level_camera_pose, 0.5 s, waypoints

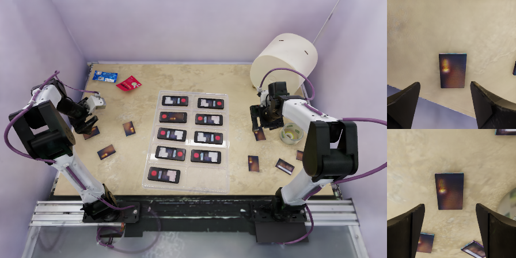R 303 808 451, -5 94 33, 99 0 14, 71. L -457 808 462, 28 94 17, 50 0 -86, 70. Camera 859, 0 88 48, 100 -1 0
R576702363495594533599500514071 L386702366528594517550500414070

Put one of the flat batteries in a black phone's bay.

R576709363494595532599501514070 L387709363529594515550498413070
